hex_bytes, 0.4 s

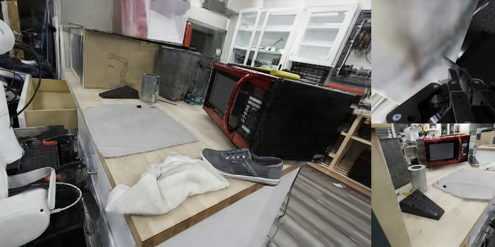R -902 427 997, -4 55 83, -62 64 -45, 11. Camera 310, 7 37 93, 98 -18 0

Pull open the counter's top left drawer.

804804807800800800FFD
